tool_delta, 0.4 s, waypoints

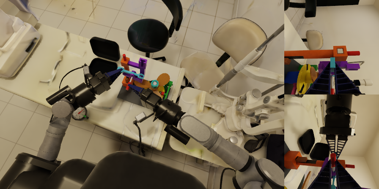R -53 580 241, -84 11 53, -11 -99 3, 11. L -97 577 319, 75 1 66, 2 -100 -1, 10. Camera 786, 0 94 33, 100 0 0

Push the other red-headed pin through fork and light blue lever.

R496502501499500500489 L500500500500500500490
